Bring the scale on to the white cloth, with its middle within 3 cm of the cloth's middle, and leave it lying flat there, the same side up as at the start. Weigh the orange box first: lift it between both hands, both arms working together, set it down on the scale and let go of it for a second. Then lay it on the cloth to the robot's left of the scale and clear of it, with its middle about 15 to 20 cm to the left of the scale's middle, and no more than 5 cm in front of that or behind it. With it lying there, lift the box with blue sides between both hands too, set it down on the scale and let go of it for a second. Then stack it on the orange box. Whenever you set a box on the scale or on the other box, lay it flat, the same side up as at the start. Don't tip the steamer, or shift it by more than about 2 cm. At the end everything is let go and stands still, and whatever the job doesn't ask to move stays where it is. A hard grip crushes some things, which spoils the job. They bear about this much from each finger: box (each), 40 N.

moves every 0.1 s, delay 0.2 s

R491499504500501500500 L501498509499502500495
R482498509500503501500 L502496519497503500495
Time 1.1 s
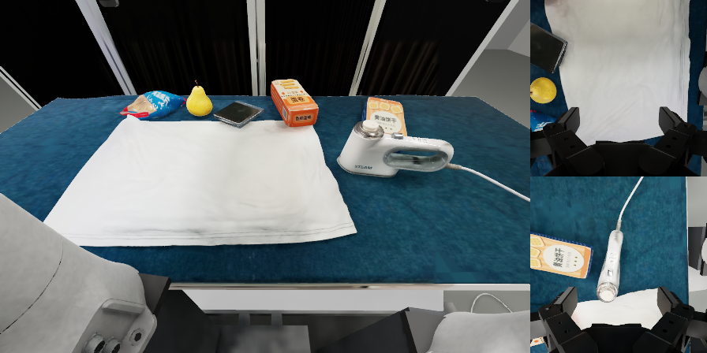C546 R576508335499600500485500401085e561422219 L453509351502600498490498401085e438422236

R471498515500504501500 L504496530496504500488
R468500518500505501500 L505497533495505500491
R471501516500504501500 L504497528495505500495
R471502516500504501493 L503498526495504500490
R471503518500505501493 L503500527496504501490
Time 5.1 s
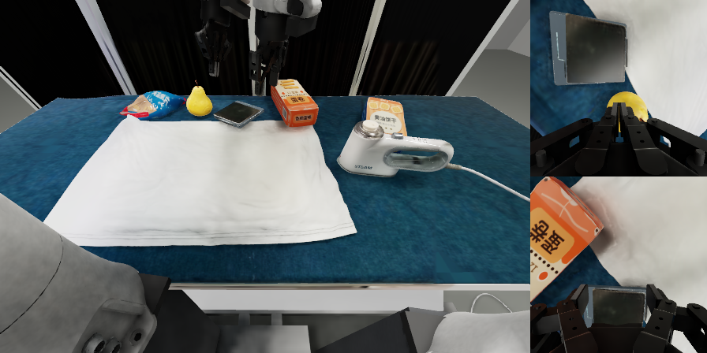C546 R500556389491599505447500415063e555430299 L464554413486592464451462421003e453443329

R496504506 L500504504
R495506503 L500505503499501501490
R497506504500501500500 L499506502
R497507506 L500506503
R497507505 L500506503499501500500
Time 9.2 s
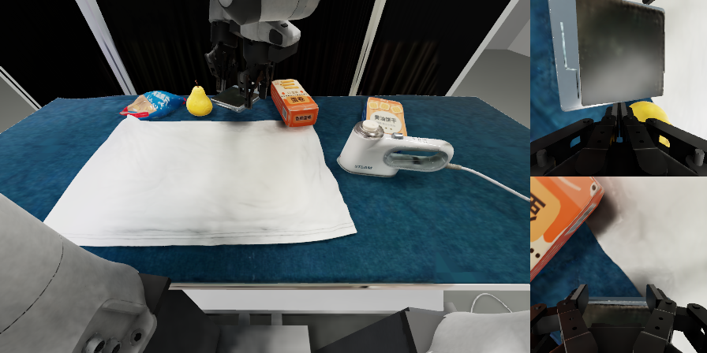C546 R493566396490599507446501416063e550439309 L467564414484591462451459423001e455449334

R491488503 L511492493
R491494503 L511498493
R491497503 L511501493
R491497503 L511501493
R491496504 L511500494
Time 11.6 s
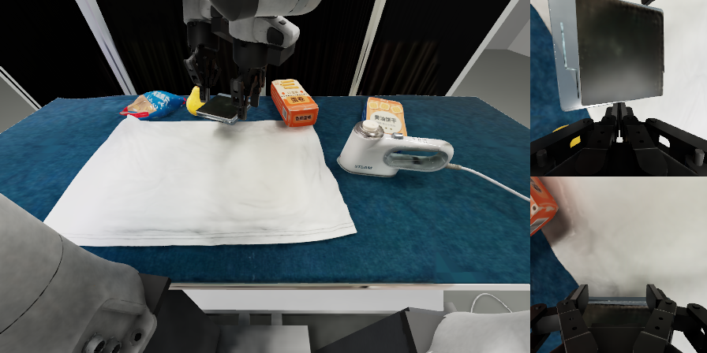C546 R489564375490599505462500408063e551431299 L460562387492591458465458416001e450432319

R484502474501493503500 L503506463500493498499
R484501474502493503500 L504505463500493498499
R484501473501494502500 L504505463500493498499
R483501473501494502500 L503505464500493498499
R483502474501493502500 L503505464500492498499
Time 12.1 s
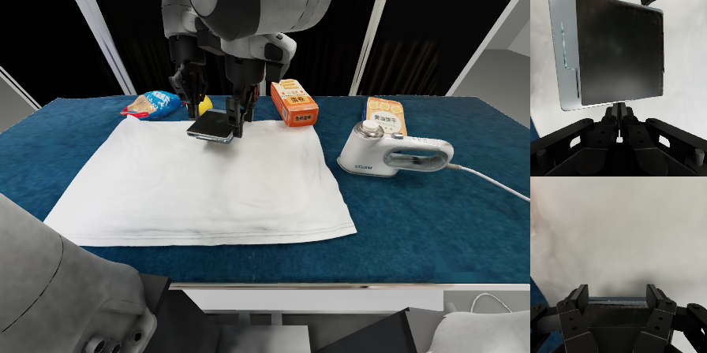C546 R486567361489599503472500404063e550428295 L456565370498590457475458413001e447426310

R485502477502494503500 L505505468501493498499
R485504477502495503500 L505507470501494498499
R485506479502495503500 L505509472501494498499
R486504486501496502500 L507507480500496498499
R487508493501498502500 L508511489501498498499
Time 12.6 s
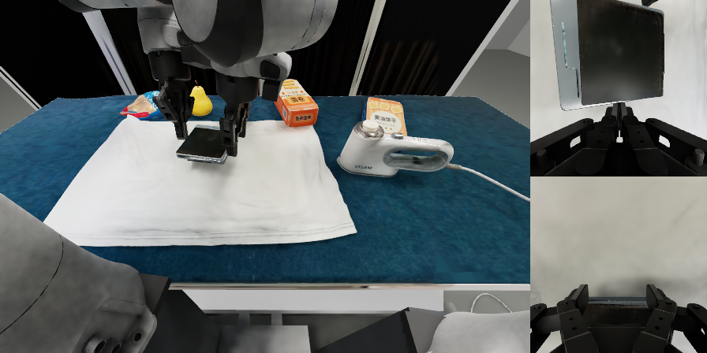C546 R484570348489599502482500402063e548427292 L452568354503590458484459410001e445422302

R488512497 L510513495
R488514496501498503500 L509515494500498499499
R488509498501499503500 L509511496
R489503501 L510505500
R492501500501500501500 L508504500
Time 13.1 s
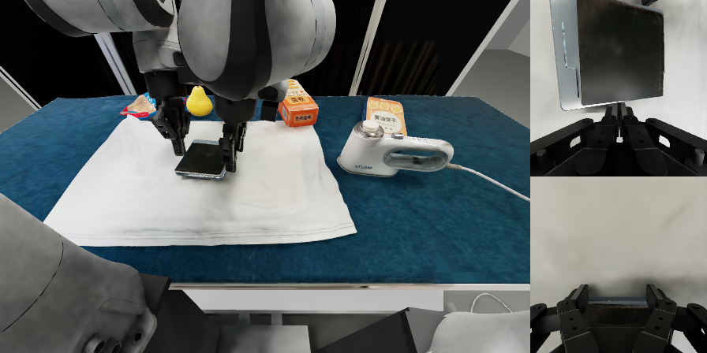C546 R483576344489599501485500401063e546429294 L451575349505590458486459410001e445423304

R495502499 L505503500
R497500499500499501500 L504501501
R500499498 L501499501
R503499497 L498499501
R505498497500500500500 L495498501
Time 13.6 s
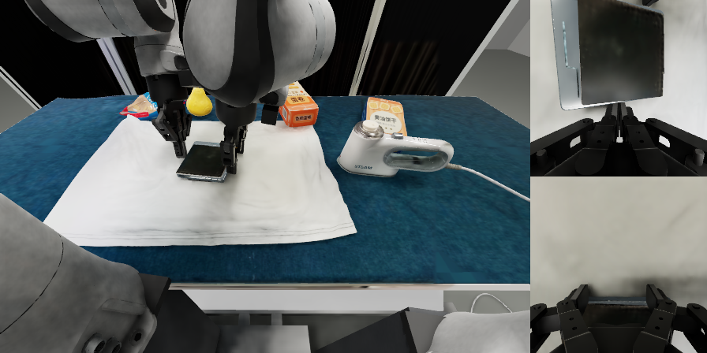C546 R483578344489599502485500401063e545430295 L451576349505591458487459410001e445423305

R507498498 L494498500
R504498499 L497499499
R502499499
hold
hold
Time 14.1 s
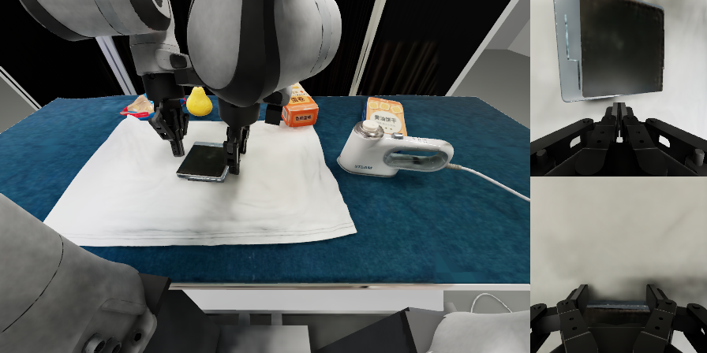C546 R484577343489599502486500401063e546429294 L450576349506591458487459410001e444423305

hold
R502490499 L499490499
R502480499 L499480500
R505471503 L501470504
R508469506499499500500 L503469506501499500499
R514479516499497501500 L510479513502497499514
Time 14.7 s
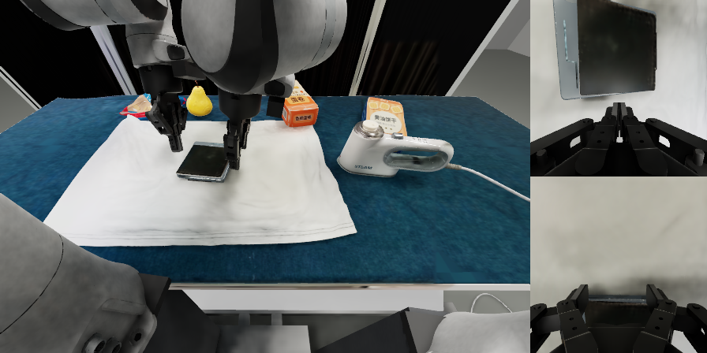C546 R485572344488599502486501401063e548427291 L450570350506591458487459410001e444421301

R518487522500497501500 L515487518503496499505
R520496528500497501500 L521495523503496498508
R519497528500496501500 L522497525503496498500
R517498526500496502500 L519499523502496497500
R517499526500496502506 L518500522503496497508
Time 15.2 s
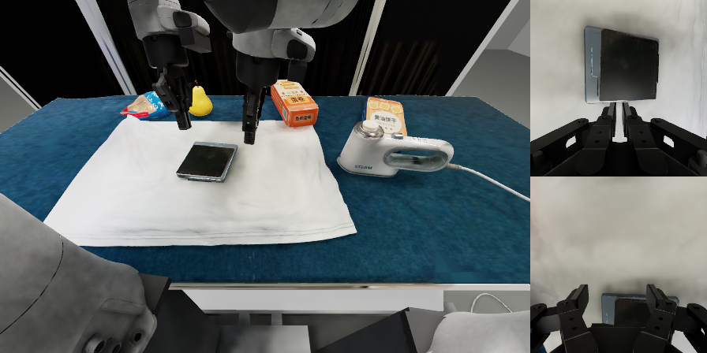C546 R494563354487599502490501400063e554423287 L457561358510592463491464407010e444419296

R518499526500496501506 L520499523503495497508
R519498529500497501500 L523498525503495498505
R512499519 L515499516502497499500
R512500518499497501500 L514500516502497499507
R513499522500496502500 L516499519503496498507
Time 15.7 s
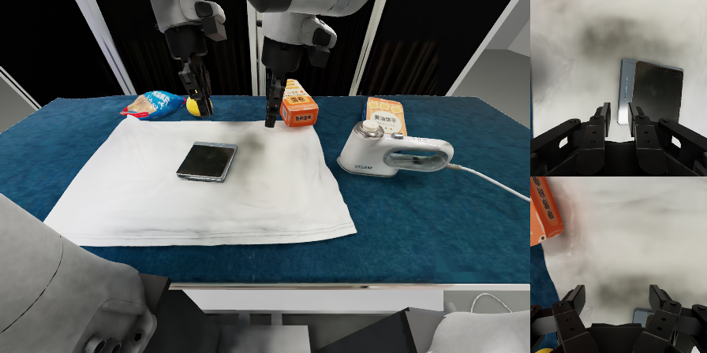C546 R504562368485599502496502400069e558425292 L467560369516594469497469405020e446421300

R521497532500496502500 L523498526504496497500
R515499521 L515500517502497498500
R510500517499498501506 L513501516502497498507
R512498522500497501506 L516499520503496498507
R522498532500496502505 L524498527504496498505
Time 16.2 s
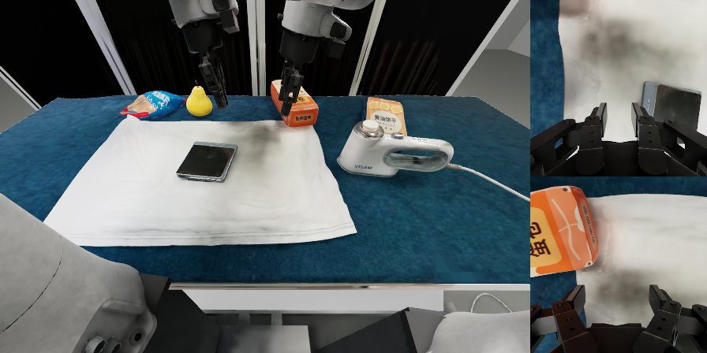C546 R511561378483598501502502400069e563428296 L474559378520594474502473404029e448423304

R516500521 L516500516502498499500
R511500518500498501500 L513501516502497499508
R511498521500496501500 L515499521503495498508
R520497532500496501500 L524498527504495498507
R516500521 L516501517502498499500
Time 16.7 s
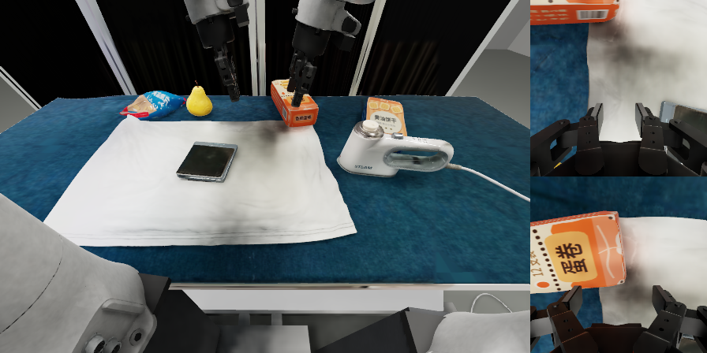C546 R519560389480598501507503400075e566430301 L483558387524595480507478403039e450425308

R512500518500497501506 L514501516502498499507
R512498521500496501506 L515499521503496498507
R522498532500496502505 L523498527504495497500
R516501522 L516501516502497499500
R510501516499498500500 L512501514502498499507
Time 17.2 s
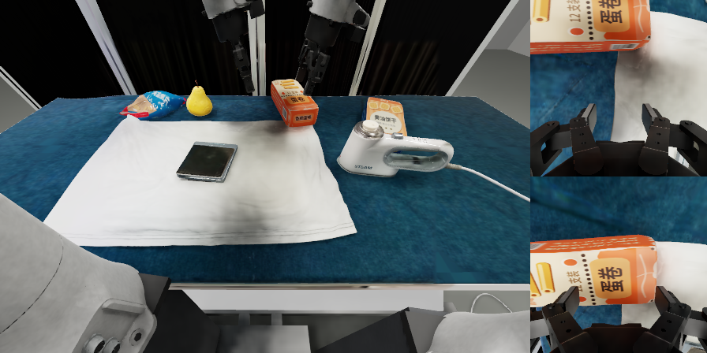C546 R528559402478598500513503401081e570435306 L492557398527595487513483402050e452428312

R507499515500498500500 L511499515503497499507
R513498521500498500500 L515499518503497499500
R513501517499498501500 L513502513
R508501511 L509502511501498499500
R503499507 L504501508
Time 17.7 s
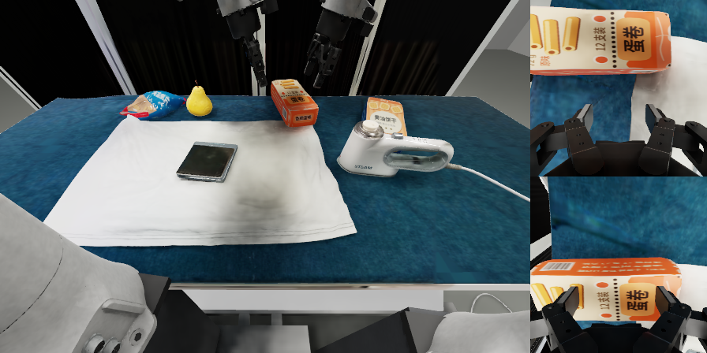C546 R535559411476597499516503401082e574440311 L500556405529595492517487402057e455430315

R504500506500499500500 L504500506
R504501506 L505501506501499499500
R506501507500499500500 L506501507
R506501507 L505501506
R505501506500499500500 L505501506501499500500
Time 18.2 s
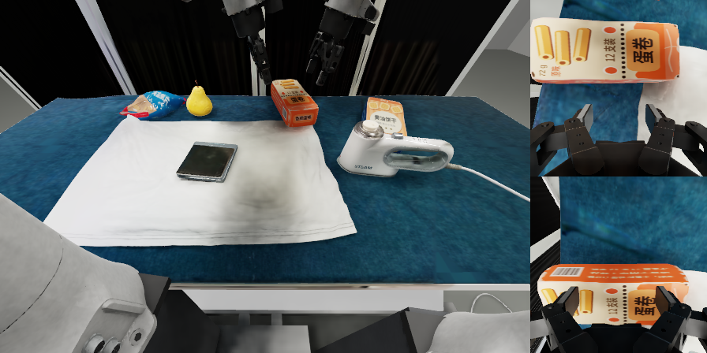C546 R537558415476597499518503402082e575442313 L502556408530595494518488402057e456432317

R504501507 L505500507
R503501504 L503502504
R501501502 L500502503
L499502501
hold
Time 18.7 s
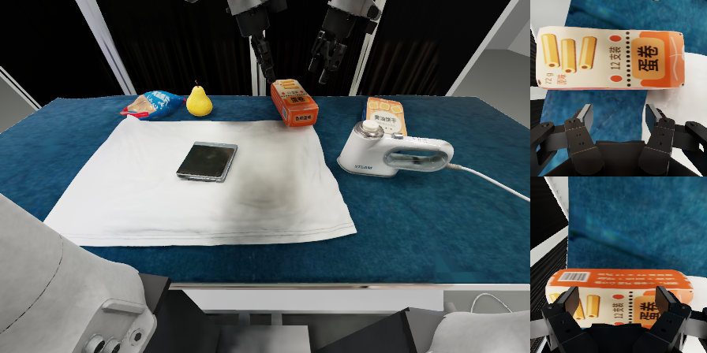C546 R539558418475597499519504402082e576444314 L504556410531595495519489402057e456433318

hold
hold
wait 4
R501507500 L502507501
R501515500 L503514501
R500521500 L504521501
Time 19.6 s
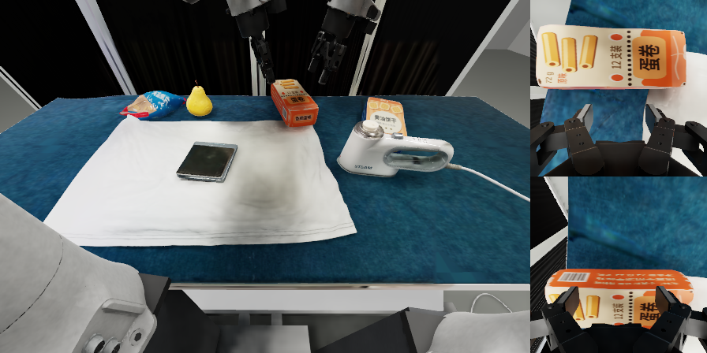C546 R539559417476597498519503402082e576444315 L504557411530595495519489403057e457433319

R499521500 L503521501
R500521500 L503521501
R501524501 L502523500
R501525501 L501523500
R500522501 L501521500
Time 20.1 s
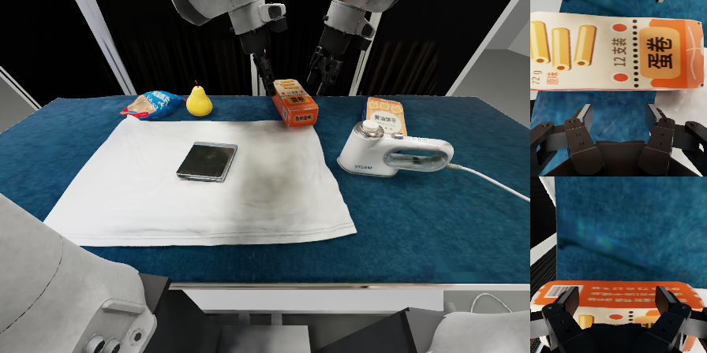C546 R539569417476597498519503402082e576448318 L505567411530595495519489403057e458438323

R493509500 L507510502
R487501499 L514502503
R485498498 L515497504501500499500
R488499497500500501500 L512498502
R491499497 L508499501500500498500
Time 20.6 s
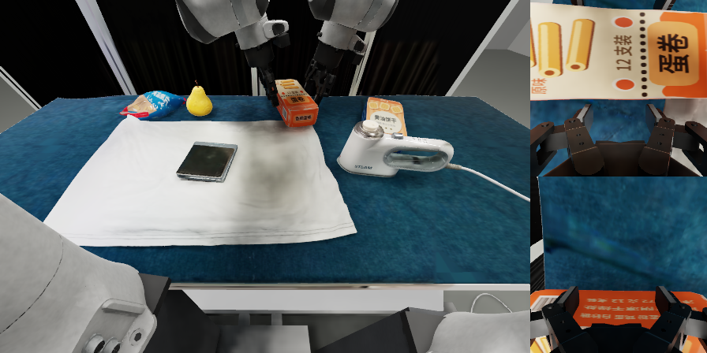C546 R536576417476597498519503402082e575452321 L508574411530595496519489402057e460442327

R490499497 L510498501
R490493497 L509491501
R490486497 L509485501
R490477497 L509475500
R489473496 L509471499
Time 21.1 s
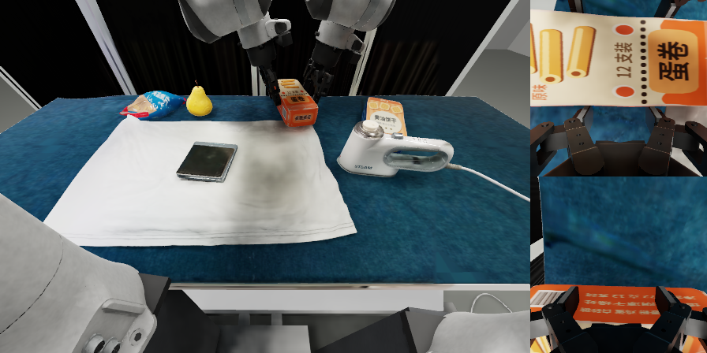C546 R535575417476597499519503402082e574452320 L510573412531595496519490402057e460442327

R489477495499499503500 L508476498
R489483495499499503500 L509482498
R489492495 L509492499
R489496496 L509496499
R489498496 L508498499
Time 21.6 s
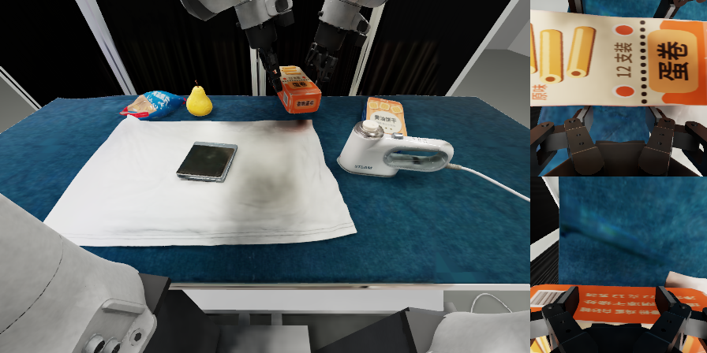C546 R535565417476597498520503402082e574447317 L510563412531595496519489402057e459437323

R489498496 L508498500
R489498497 L509497500
R489498497 L509497500
R489498497 L509497500
R489498497 L509497500
R489498497 L509497500
R489498497 L509497500
R489498497 L509497500
R489498497 L509497500
R489498497 L509497500
R483498488500501502500 L502497492
R476498479 L496497484500501499500
R469497470500502502500 L488497475501502499500
R468497468500502501500 L487496472501502498500
R470497469500502501500 L489496474
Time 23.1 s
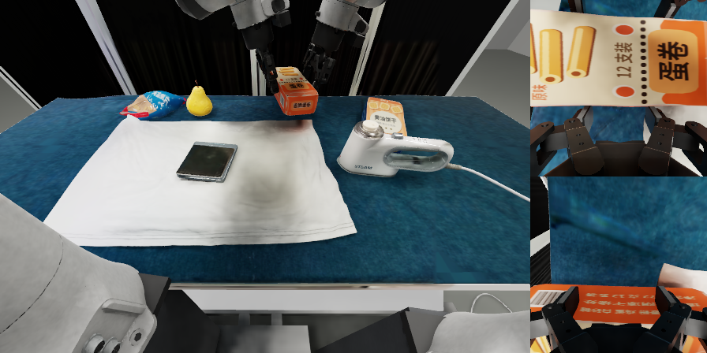C546 R531565412475597498518503402082e573444315 L506563408530595495518489402057e457435320

R470498469500503502500 L489497474500502499500
R470498469500503502500 L489496474500503499500
R469498469500503502500 L489497473
R469497469 L488496473501502498500
R469497469501502502500 L488496472501502498500
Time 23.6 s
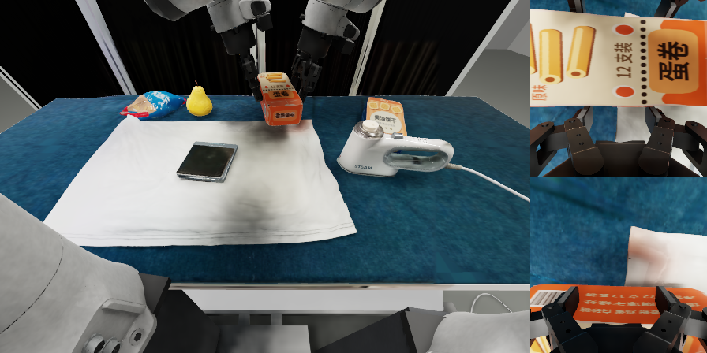C546 R520565398476597499514503401082e569437308 L495562395530595494514489402057e453428312

R470497469501503501500 L489497473500503498500
R469497469500503501500 L489497473
R469497470500503501500 L488497472500502499500
R470497470500502502500 L489496472500502499500
R469497470501503502500 L489496472500503499500
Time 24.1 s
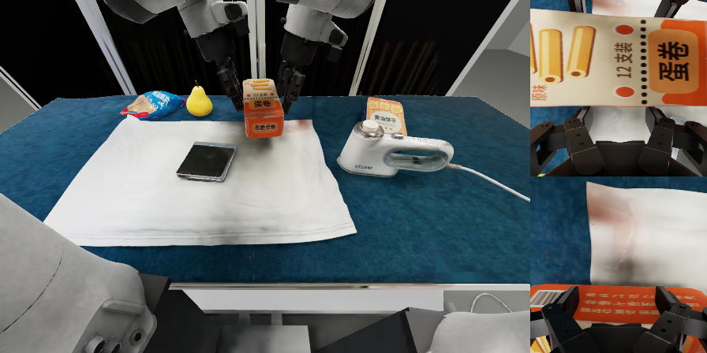C546 R509564384476597500510503401082e564431302 L484562382530595493509489401057e449423303

R469497470501503502500 L489497472500503498500
R469497471501503501500 L489497472499503498500
R469496471 L489497471499502498500
R469496471501502502500 L489496472499502499500
R469496471501503502500 L489497472500503499500
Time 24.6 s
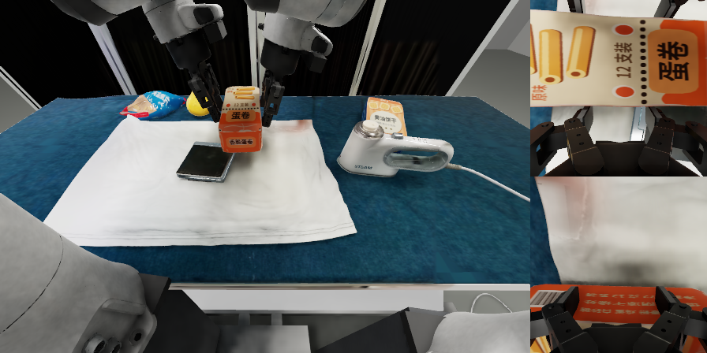C546 R498564369476597501506503400082e559427296 L472562368530595491505489401057e446418293

R470496470501503502500 L489497471499503498500
R469495471501503501500 L488497470499503498500
R470495474501502502500 L490497473499502498500
R471498475501502502500 L491500474499502499500
R473501476501503502500 L492502474499503499500
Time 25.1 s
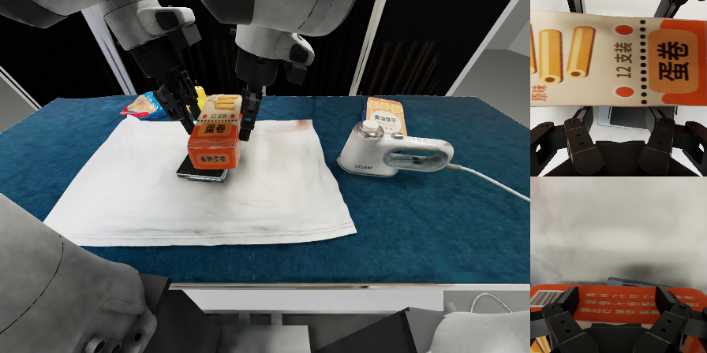C546 R487564355476597502501503400082e554425290 L461562355529595490501490401057e444416283

R478500484501502502500 L498502482
R483506491 L502508488
R487512497 L507514494
R487513497 L507515493
R488507499 L508509495
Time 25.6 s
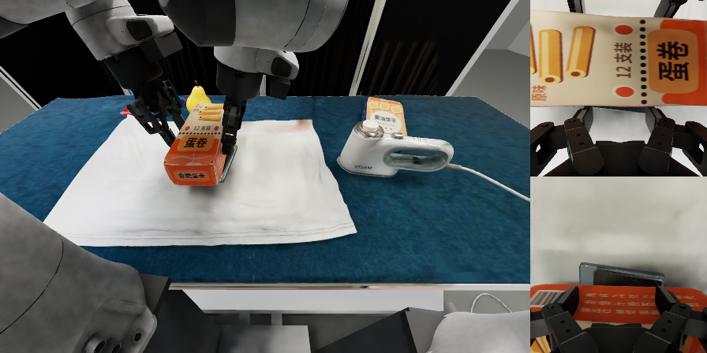C546 R481566346476597503499503400082e550424288 L455564347529595490498490401057e443415278

R490501502 L510503498
R494501501501501500500 L507503498
R497501500 L503503498
R497499501 L503500499
R501498501 L501499499
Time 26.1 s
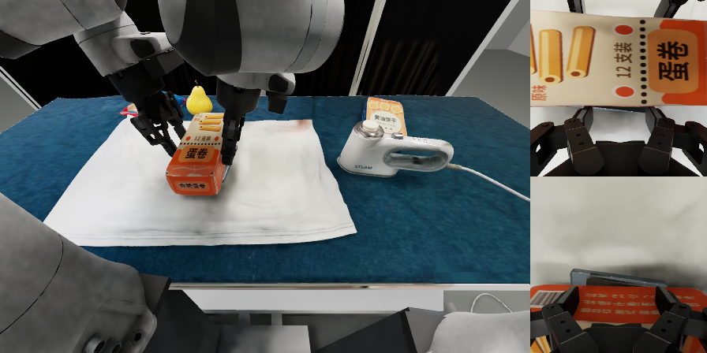C546 R480571345476597503498503400082e549427292 L454569346529595489498490401057e443416284

R504498500 L498499499500500500500
R506498500 L496499499
R508498499 L493499499
R508499499 L493499498
R506499499 L495499498
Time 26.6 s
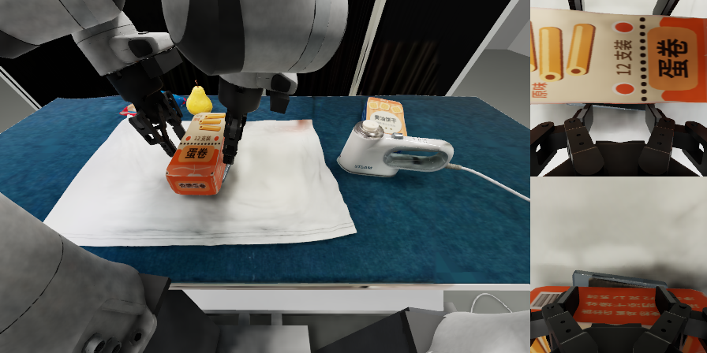C546 R481570345476597504498503400082e549427292 L453569346529595489498490401057e443416284

R503499499 L499499498
hold
hold
R502500500
hold
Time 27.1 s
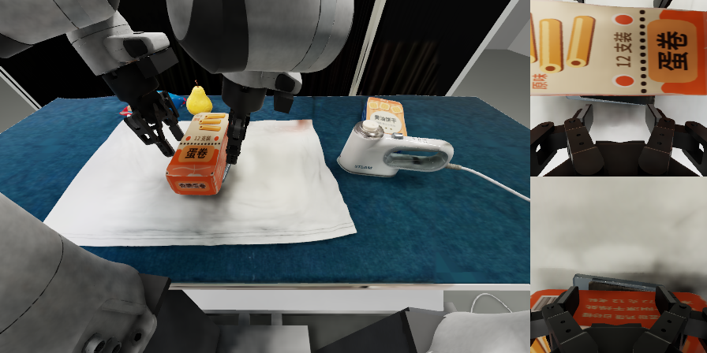C546 R482570345475597504498503400082e550426291 L452569346529595489498490401057e442416284

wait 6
R496501500 L504501500
R492502500500501499500 L508502501
R488501500 L511502500500501500500
R488500501500500500500 L511501500
R491500502 L508500500499500499500
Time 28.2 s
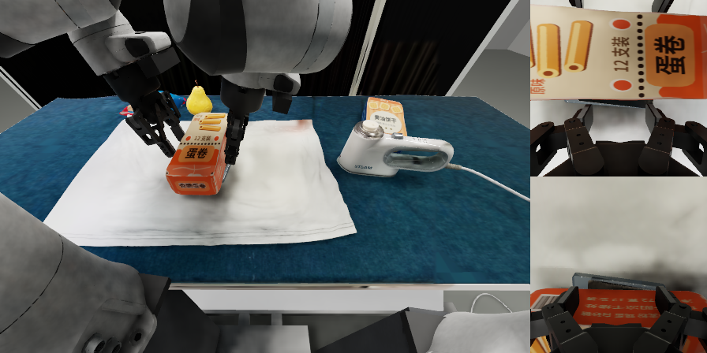C546 R481570345476597504497504400082e549426291 L453568346529595489497489401057e442416283

R490499502500500502500 L509500500
R490491502 L508492500
R491483502 L508484500
R491477501 L508478499
R491477499 L508480497
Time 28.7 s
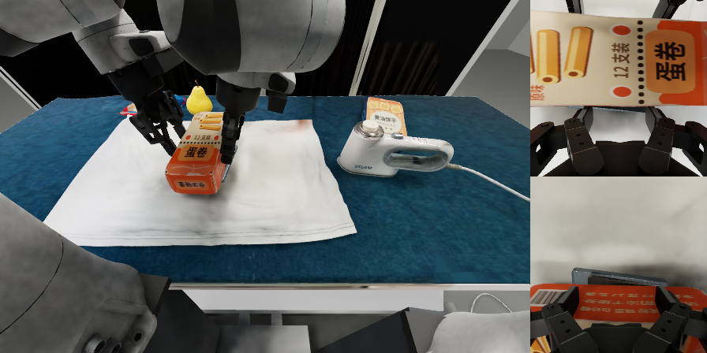C546 R480569345475597504497503400082e549426291 L454567346529595489497490401057e443416282

R491487499 L508490496
R491495500 L508498497
R491499500 L508501498
R490498501 L508501499
R490497502 L508500499
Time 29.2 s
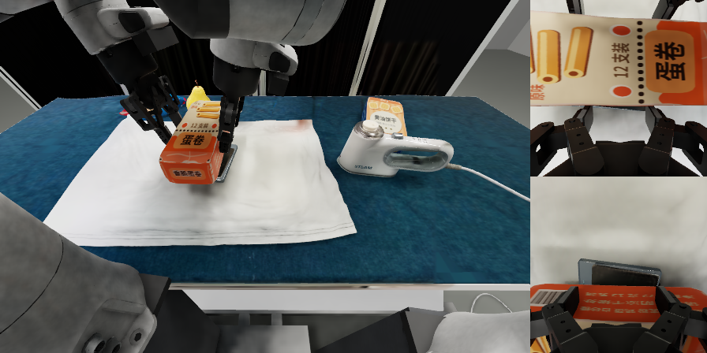C546 R480563345476597504497503400082e550423285 L454561346529595489497489401057e442415274

R491497501 L508500499
R491497501 L508500499
R491497501 L508500499
R491497501 L508500499
R490497501 L508500499
R491497501 L508500499
R491497501 L508500499
R491497501 L508500499
R480498502 L497501499
R469499502 L487502499
R457500502501499503500 L475503499
R455501502 L473504499
R458501503 L476503500
R457501502500500502500 L476503499499500499500
